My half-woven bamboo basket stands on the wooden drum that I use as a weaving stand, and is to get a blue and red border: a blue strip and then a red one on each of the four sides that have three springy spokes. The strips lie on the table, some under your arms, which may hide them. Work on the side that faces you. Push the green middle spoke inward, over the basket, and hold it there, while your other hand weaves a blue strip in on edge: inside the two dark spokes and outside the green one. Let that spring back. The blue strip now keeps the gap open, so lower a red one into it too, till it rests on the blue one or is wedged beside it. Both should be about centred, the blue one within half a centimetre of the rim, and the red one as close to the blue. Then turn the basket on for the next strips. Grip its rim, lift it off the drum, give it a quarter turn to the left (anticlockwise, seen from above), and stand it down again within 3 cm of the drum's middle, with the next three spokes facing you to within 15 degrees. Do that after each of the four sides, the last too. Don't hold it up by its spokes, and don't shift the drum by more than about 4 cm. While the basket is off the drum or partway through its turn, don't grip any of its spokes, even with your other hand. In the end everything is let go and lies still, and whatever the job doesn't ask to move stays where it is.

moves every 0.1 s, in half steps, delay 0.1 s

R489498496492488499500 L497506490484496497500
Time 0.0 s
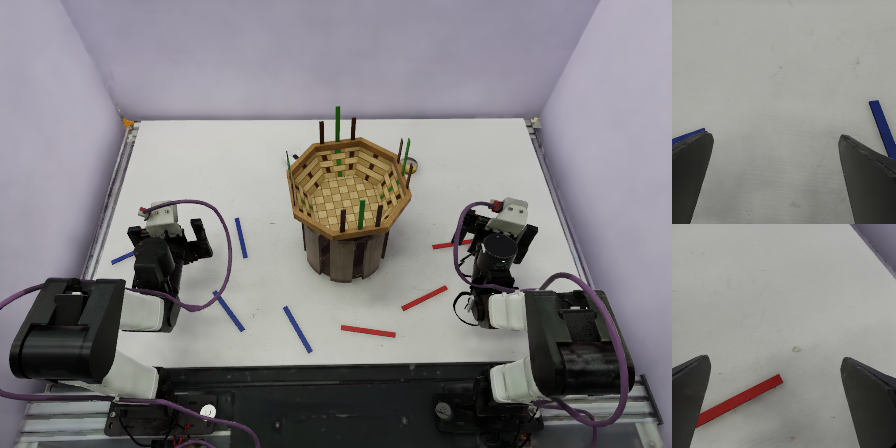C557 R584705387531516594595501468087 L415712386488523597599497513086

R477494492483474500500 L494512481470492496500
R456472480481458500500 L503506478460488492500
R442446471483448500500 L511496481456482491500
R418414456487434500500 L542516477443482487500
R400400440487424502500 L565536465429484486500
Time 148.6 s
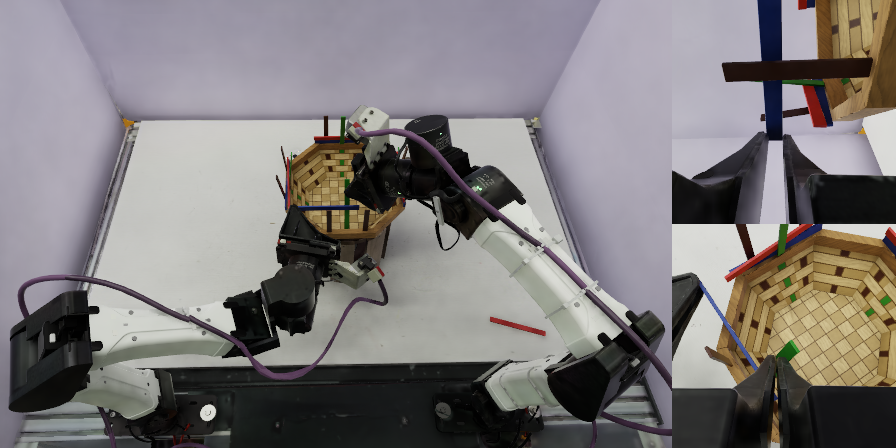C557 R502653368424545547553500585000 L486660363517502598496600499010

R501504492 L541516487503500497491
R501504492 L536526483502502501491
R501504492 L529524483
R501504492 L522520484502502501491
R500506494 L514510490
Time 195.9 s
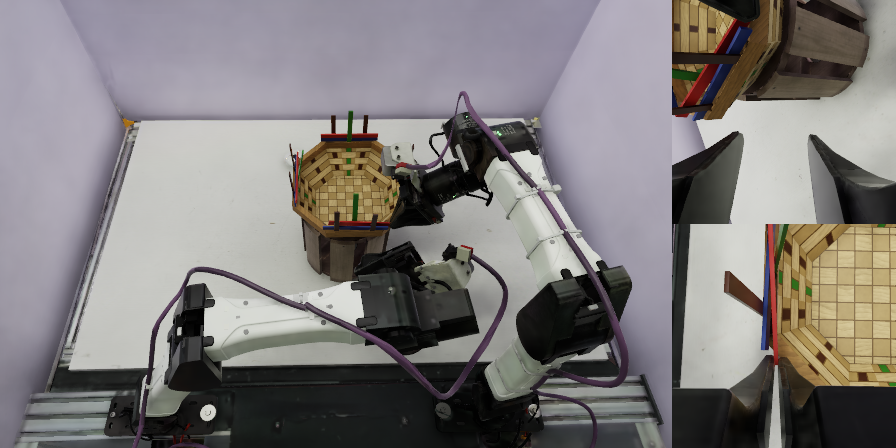C557 R522669361419559495496502600002 L518671342507549587554572456044

R503492497503502486499
R501490496503502486499
R501490498503502486499
R501490498501504485499
R501490498501506485499
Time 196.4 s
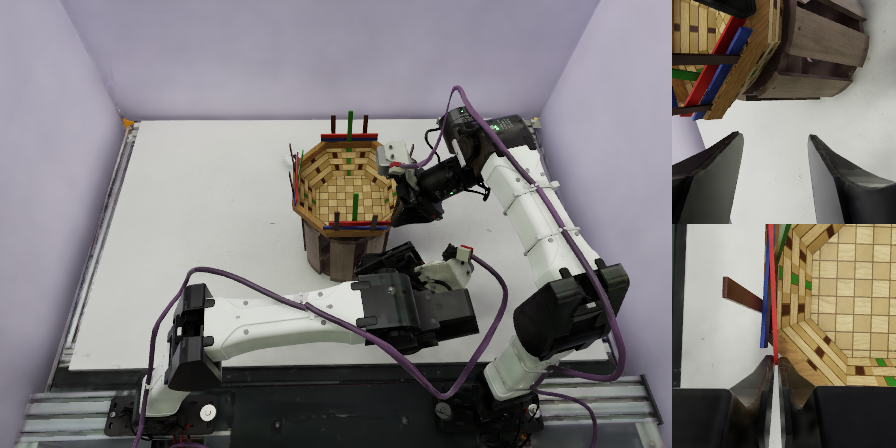C557 R522669361424565496495501600002 L518671342507549587554572456044

R499488497500508487499
R494486498500510489499
R491484497501512492499
R483486494501512496499
R479490493503512499499
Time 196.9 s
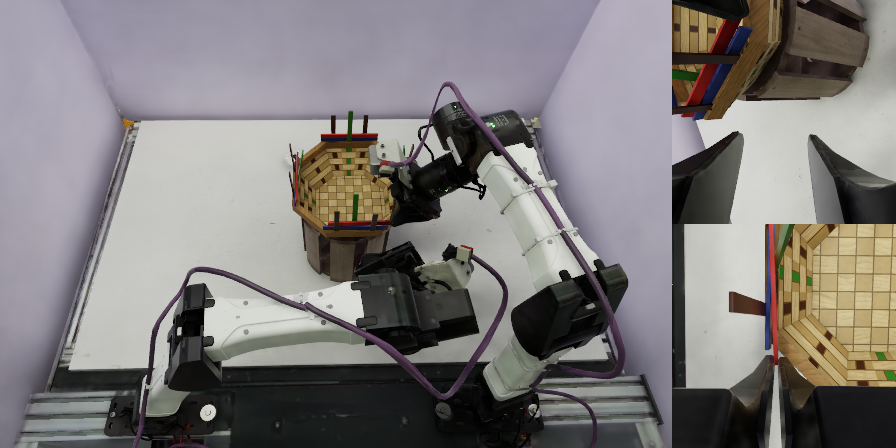C557 R522667361428569497498502600002 L518671342507549587554572456044

R484494492504508499499
R488498492506506500499
R496498494506504500499
R498496495
R498496495
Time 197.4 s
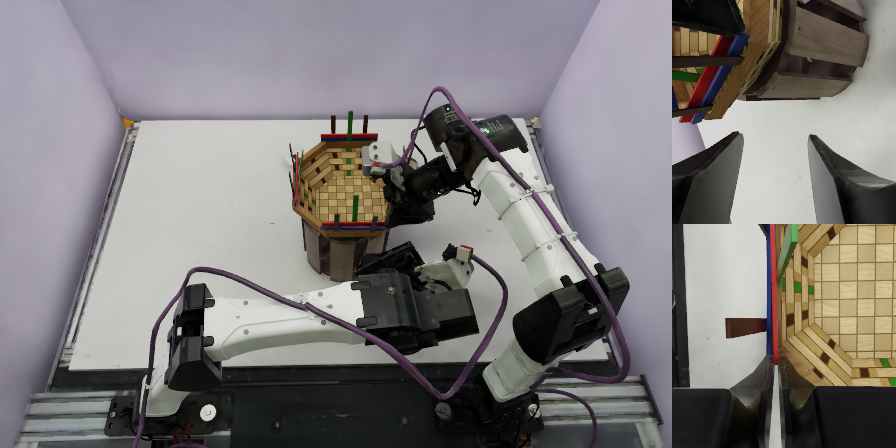C557 R519668360428570499500502600002 L518671342507549587554572456044

R498496495
R498496495
R499496496
R499494496
R499496497
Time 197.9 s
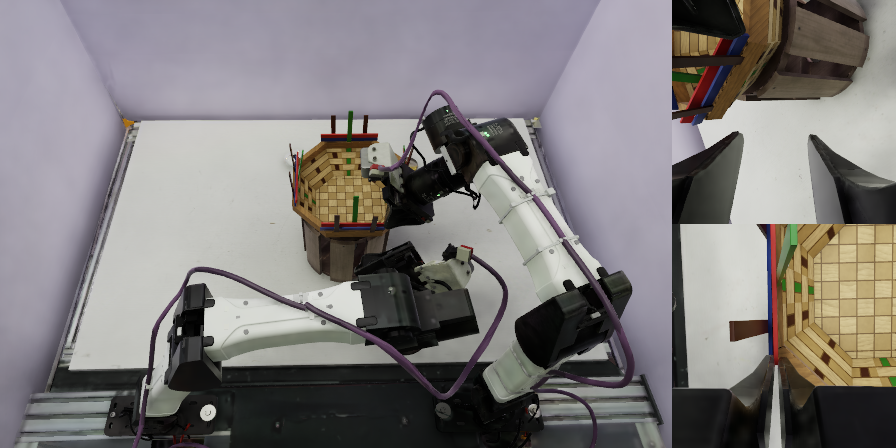C557 R519668360429570501501500600002 L518671342507549587554572456044

hold
hold
hold
hold
hold
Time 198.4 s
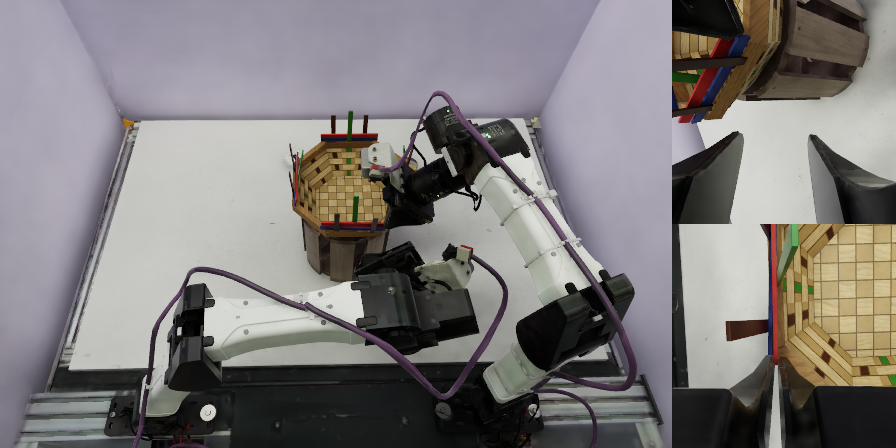C557 R519667360429570501502500600002 L518671342507549587554572456044

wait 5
R501496498
R499494497
R499492497
R499492497
R499492497
R499492497
R501492498
R501492498
R499492497
R500494500
R497496501
hold
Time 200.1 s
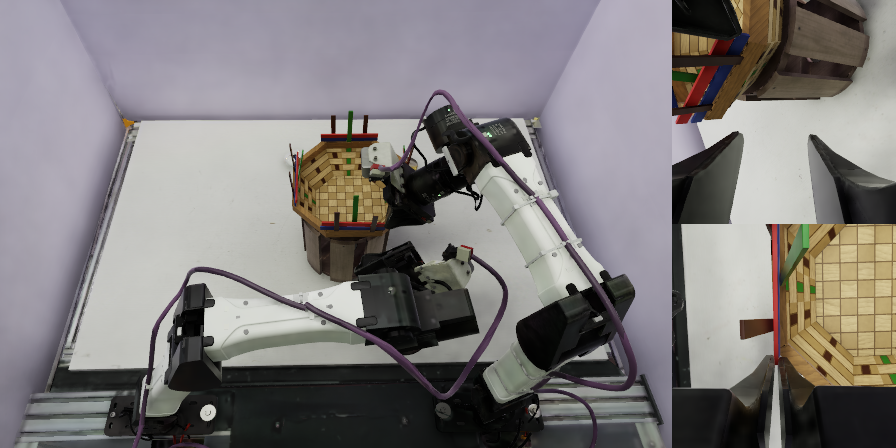C557 R519666359429570501501500600002 L518671342507549587554572456044

hold
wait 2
R499500504499500502514
R499502504500500500507
R499502504500500500510
R501502504
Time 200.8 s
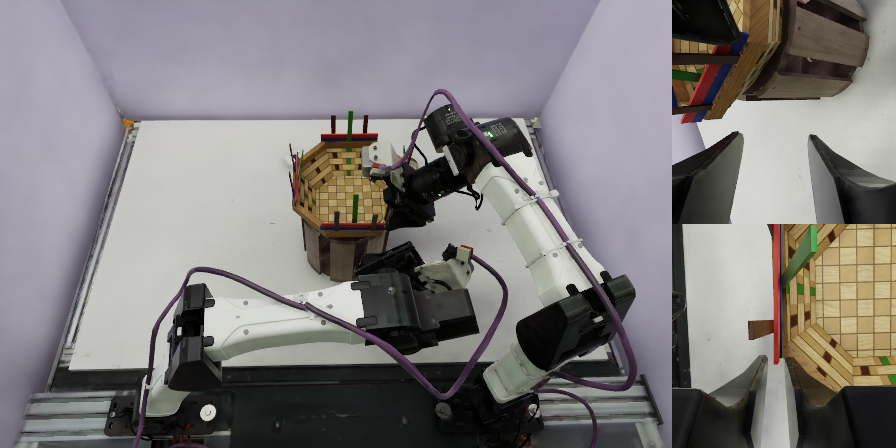C557 R519666359428570501501500600010 L518671342507549587554572456044

R515492501501498498500
R530482498501496496500
R552474503506498494500
R571474508512500491500
R588478514519506488505
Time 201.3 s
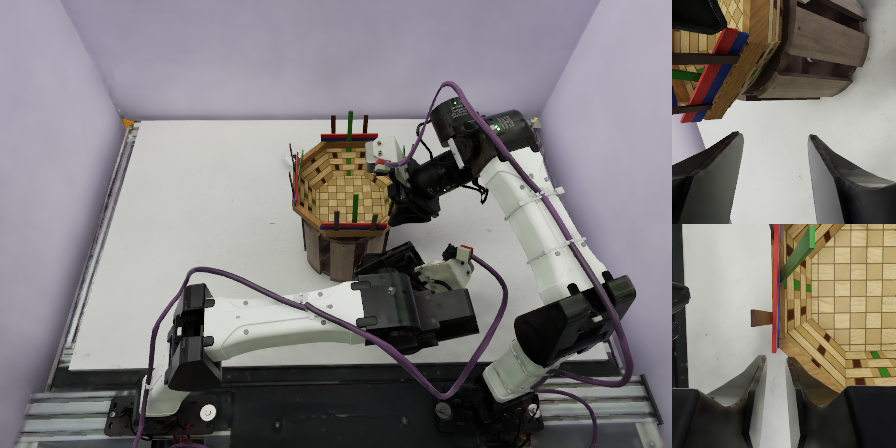C557 R522662360429570502500497600012 L518671342507549587554572456044

R598482515522508484505
R598482515526510481506
R601474514530512481500
R582474507527510484500
R567480502520510486500
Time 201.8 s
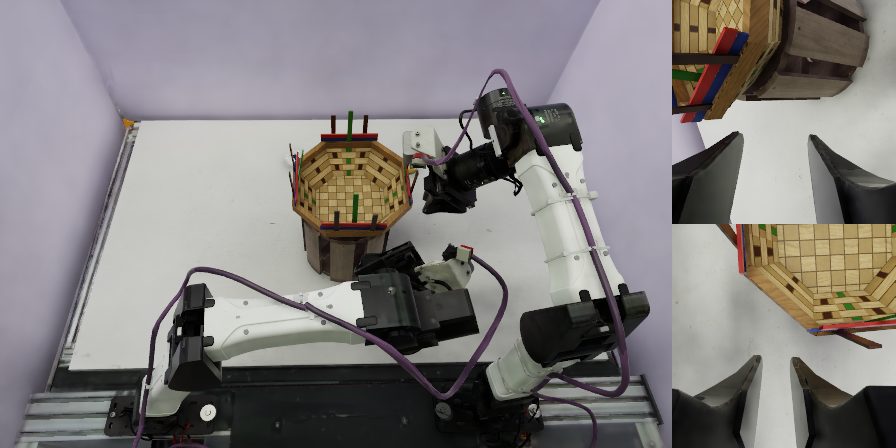C557 R537658364432572515506485599018 L518671342507549587554572456044

R545490499512506489500
R530498498506504489500
R524500498505504491500
R520500496503504491500
R520500496503504491500
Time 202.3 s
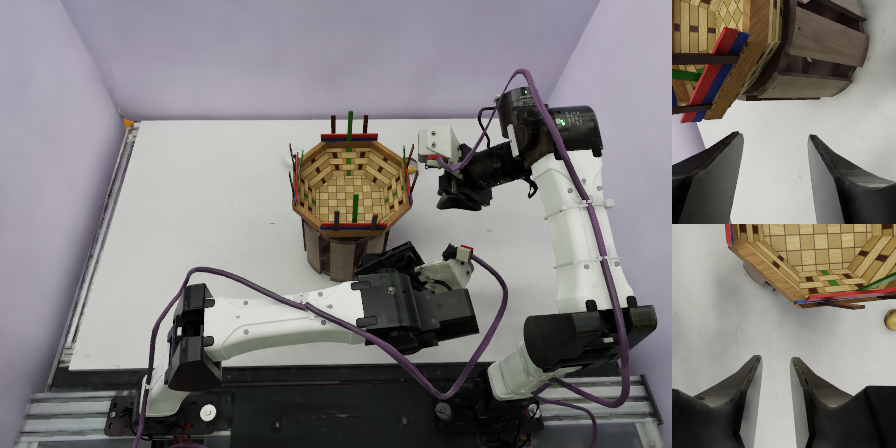C557 R541656365434572520508480598018 L518671342507549587554572456044

R520500496503504491500
R518500496505504493500
R514498496504502495500
R508500496
R503504499
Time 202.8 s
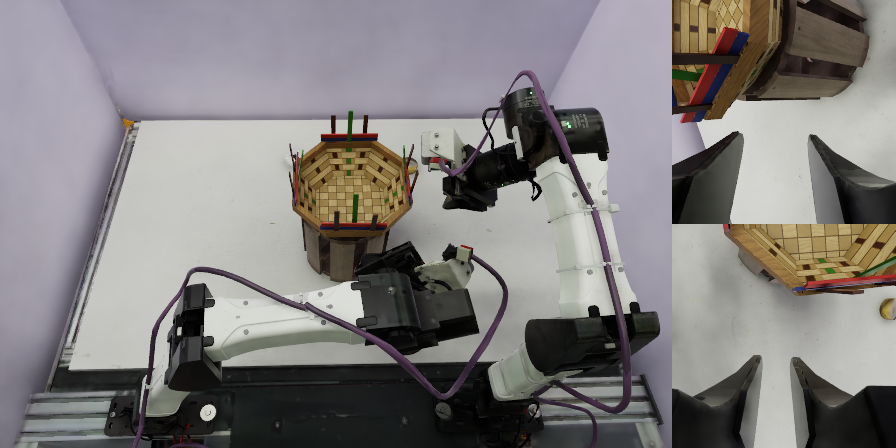C557 R544656364437574523509477597018 L518671342507549587554572456044

R499508502
R499508502
R499506502
R499506502
R497506501
R497506501
R497506501
R497506501
R497504501
hold
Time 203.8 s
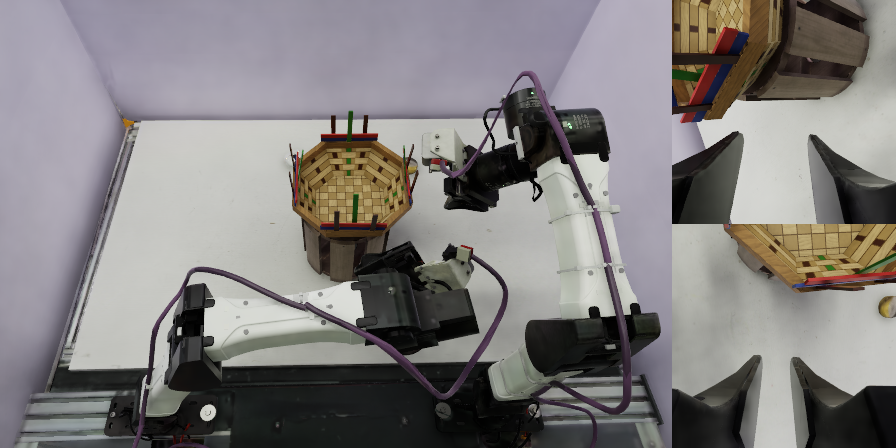C557 R544656364437574523509477597018 L518671342507549587554572456044

hold
hold
hold
hold
hold
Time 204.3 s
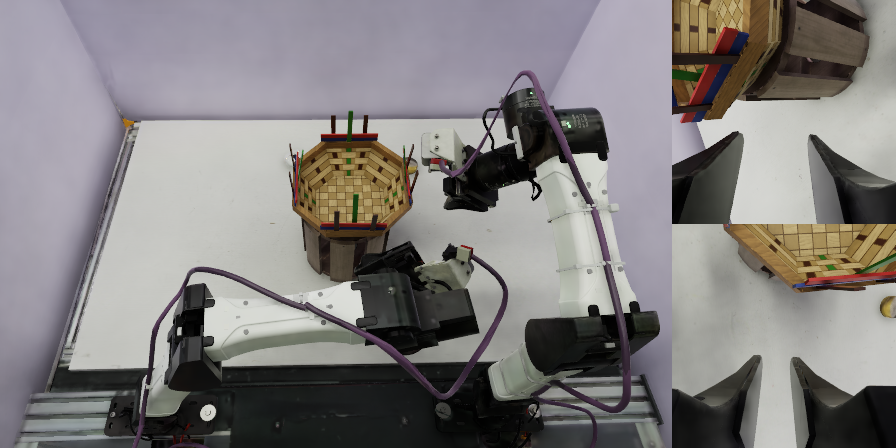C557 R544656365437574523509477597018 L518671342507549587554572456044

hold
hold
hold
hold
hold
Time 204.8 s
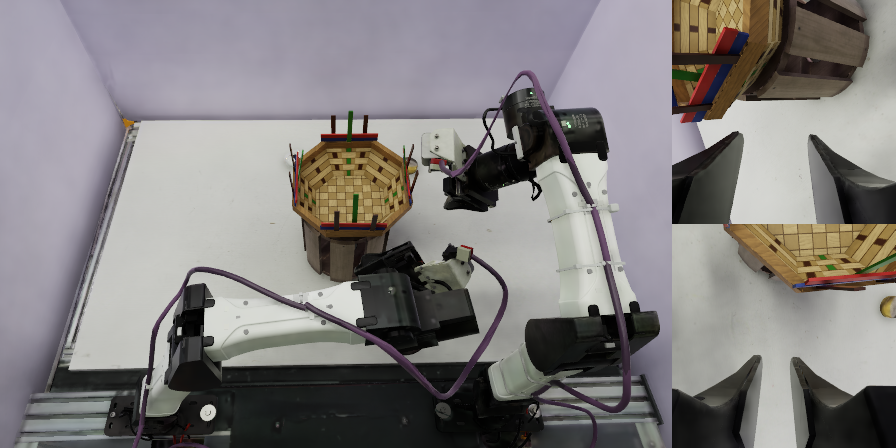C557 R544656365437574523509477597018 L518671342507549587554572456044

hold
hold
hold
hold
hold
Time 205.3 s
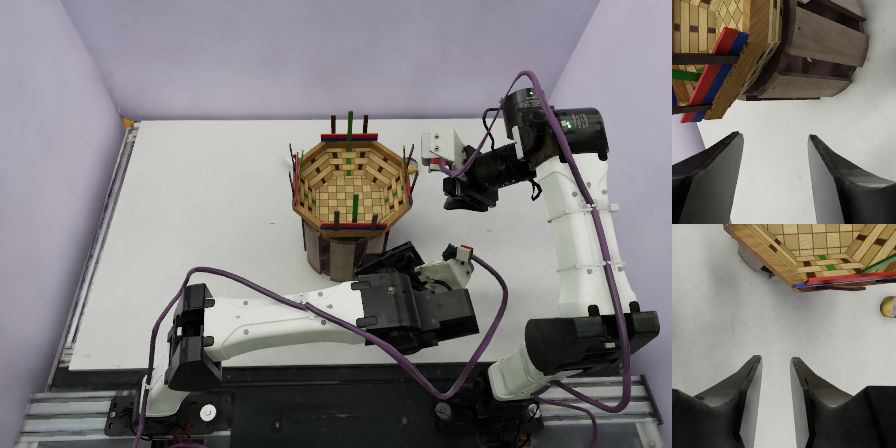C557 R544656365437574523509477597018 L518671342507549587554572456044

done
